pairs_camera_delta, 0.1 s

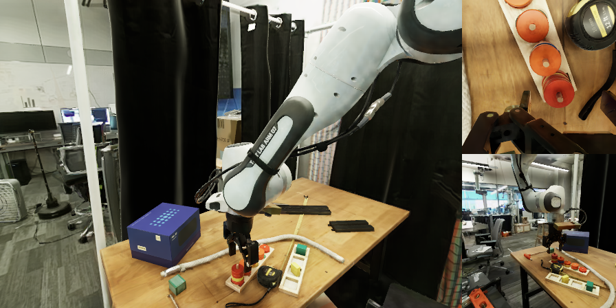R 26 309 646, 3 97 24, 51 19 -84, 71. Camera 534, -3 -97 -25

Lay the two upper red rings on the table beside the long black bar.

position x=-5 y=+16 z=+6 rotation rx=-0.1 ry=+0.5 rz=+0.3 grip=+1
